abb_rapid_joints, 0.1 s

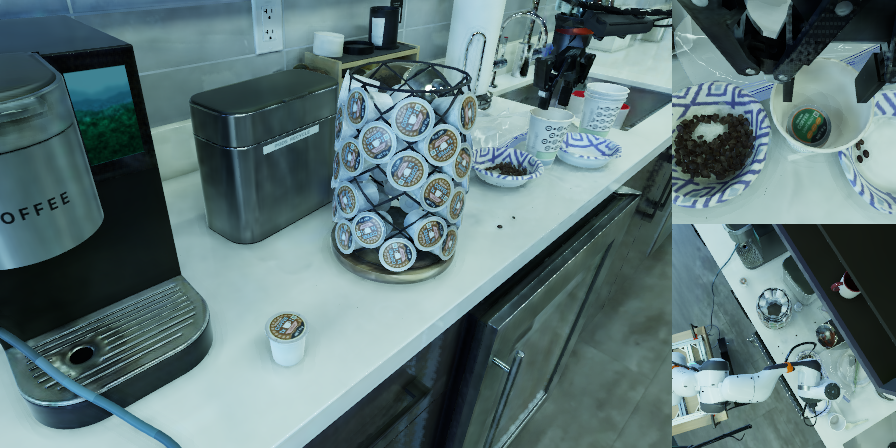R joints -20 36 1 -76 0 113 -19, 686 -242 137, -1 0 -100, -2 -100 0, 54. Camera 89 593 426, 73 -41 -54, -47 -88 2
MoveAbsJ [-20.5,36.4,1.3,-76.3,-0.5,113.1,-18.9], vmax, fine, tool0;
g_MoveTo 54.0;

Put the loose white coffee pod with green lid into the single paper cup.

MoveAbsJ [-20.5,36.1,1.4,-76.3,-0.5,113.2,-19.0], vmax, fine, tool0;
g_MoveTo 57.6;
